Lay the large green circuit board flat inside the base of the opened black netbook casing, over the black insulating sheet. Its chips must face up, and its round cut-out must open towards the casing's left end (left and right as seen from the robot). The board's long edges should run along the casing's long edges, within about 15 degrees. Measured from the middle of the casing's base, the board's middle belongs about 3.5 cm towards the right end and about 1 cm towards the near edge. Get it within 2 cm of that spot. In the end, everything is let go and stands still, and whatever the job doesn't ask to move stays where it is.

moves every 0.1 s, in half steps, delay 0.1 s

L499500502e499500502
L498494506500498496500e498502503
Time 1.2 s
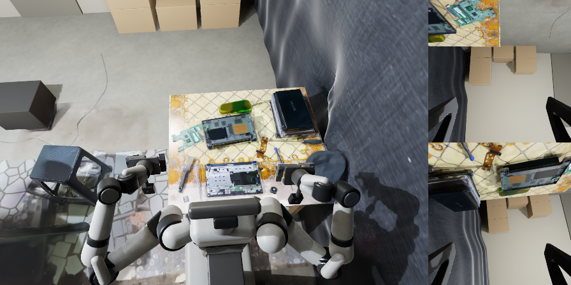C560 R567708344488566574401489494089e595731261 L436707354496563578400502493089e407720257

L496490514502496489500e496502510
L493484522503494483500e493504515
L491480530505492482500e492504521
L488476535505490477500e489504524
L487474539504488472500e489504529
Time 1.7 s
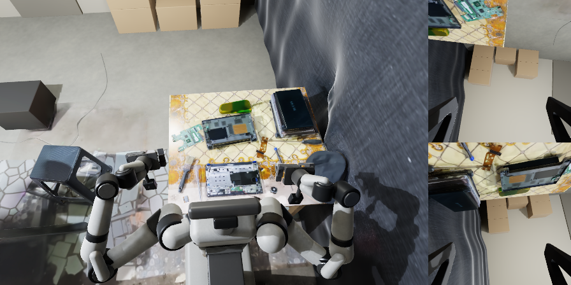C560 R567708344488566574401489494089e595731261 L436707359503563578402516490089e405720261

L484472544501486468500e487502532
L483470546501486465500e486502536
L483470549499486464500e487500539
L486472552497484463500e487498544
L486474555493484462500e486496545
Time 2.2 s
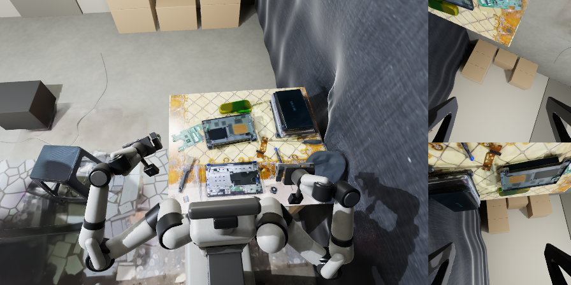C560 R567708344488566574401489494089e595731261 L434703370512563576411542480089e402720269

L489480555490484460500e486494548
L491482556487484461500e488492549
L496486554484486462500e488488549
L502490553481486462500e490486550
L508496550478486464500e491482548
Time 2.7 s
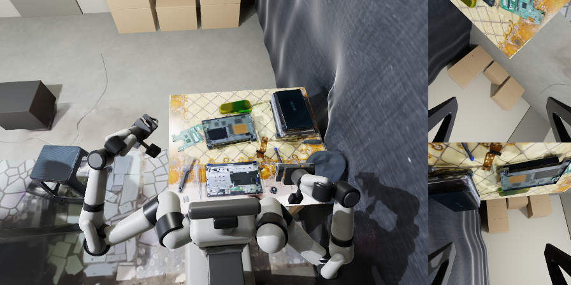C560 R567708344488566574401489494089e595731261 L433703384526567569434564462089e399719280

L514502545474488467500e492480550
L519504541470488469500e493478548
L524508537469490471500e494476546
L528512530468490475500e497474543
L531516522466490479500e499472539
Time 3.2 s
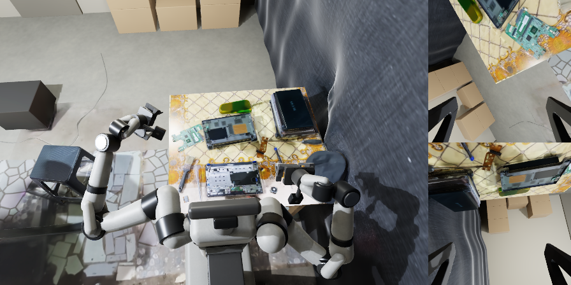C560 R567708344488566574401489494089e595731261 L439708394539576552457565438089e398714292

L535518515464492482500e500470538
L535520508465492485500e501470536
L534520503465494488500e501472532
L534520495466494490500e503472528
L530518493468494491500e503472525
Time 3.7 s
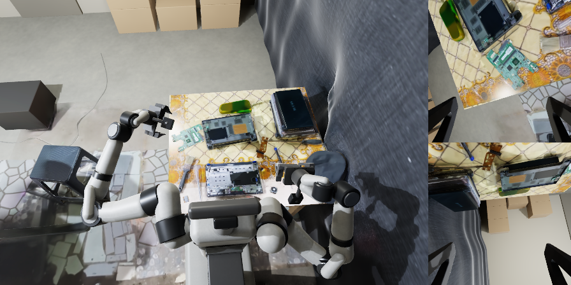C560 R567708344488566574401489494089e595731261 L449717396548584526471543415089e398707300

L530516490470494495500e503472521
L525516487473494497500e504476519
L520512487478496498500e505480515
L517512487479496499500e504482512
L514510490483496501500e502484511
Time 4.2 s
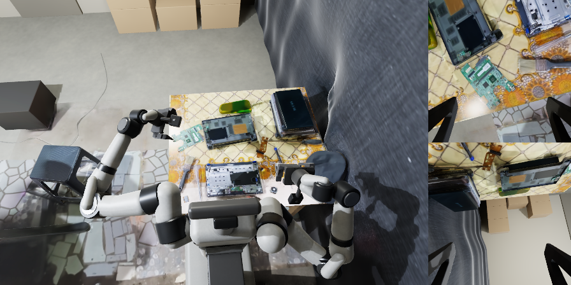C560 R567708344488566574401489494089e595731261 L456724392550586508476523406089e398701304

L510504492488498500500e502488508
L504498498494498498500e501492506
Le501496503
L497496501
L497496501
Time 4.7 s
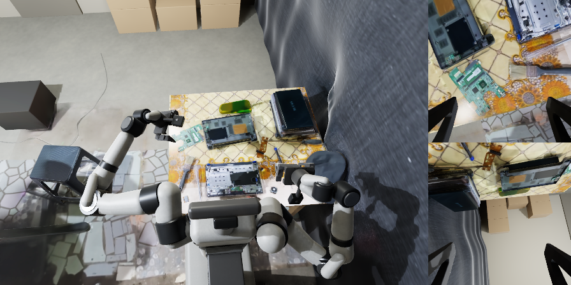C560 R567708344488566574401489494089e595731261 L457725391550586504477518404089e399700306

L497496501
L499496502
hold
hold
hold
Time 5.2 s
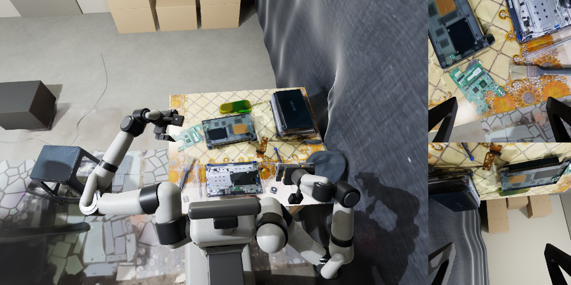C560 R567708344488566574401489494089e595731261 L457724391550586504477517404089e399699306

hold
L495514508497496505487
L492528516497490508487
L488546530496480514493e508484517
L486556541494476517500e513482525
L481562552494470520500
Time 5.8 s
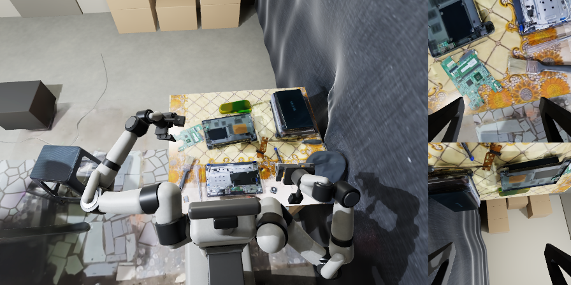C560 R567708344488566574401489494089e595731261 L454735394542591502487508401075e401699309

L480562561496468521500
L484572559495468523500
L488576556493468522500e540506556
L489576555492468521500e547502560
L485564561495468523500
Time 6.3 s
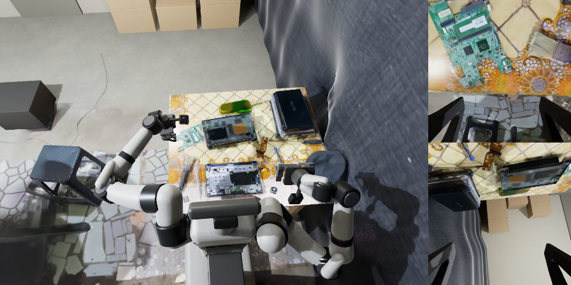C560 R567708344488566574401489494089e595731261 L448756407521598503516499401075e409702321

L484562566497468524500
L491574558493468522500
L499570547493474519500
L501562539493478515500e573504556
L505546534498488511500e555500540
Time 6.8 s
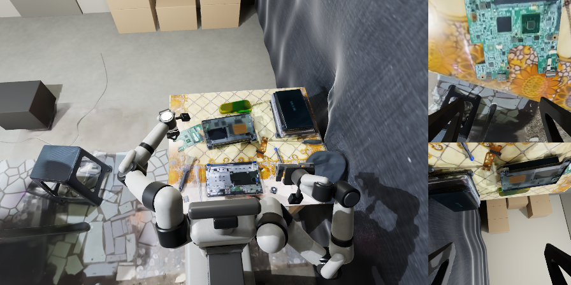C560 R567708344488566574401489494089e595731261 L442774419502600499543498410075e423706334

L504530531502494504500
L505520522
L501516513
L501512506
L502506504
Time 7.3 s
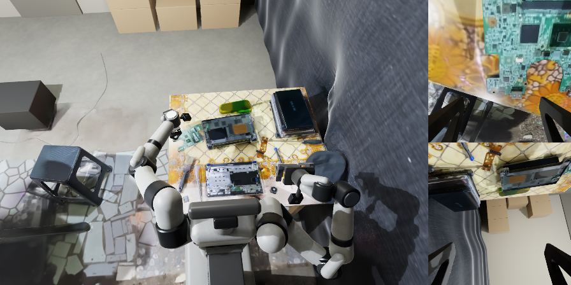C560 R567708344488566574401489494089e595731261 L442779423500600499546499411075e430707339

L501500506
L501498506
L501498506
L501498506
L502498504
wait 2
L503506499
L505512496500502500500
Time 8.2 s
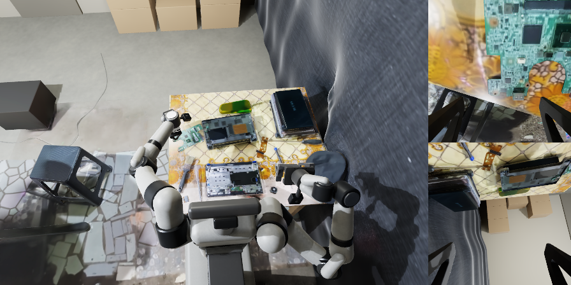C560 R567708344488566574401489494089e595731261 L442779423500600500546500411075e431708339

L506516494
L508514495
L508512495500502500500
L508512495
L505514496
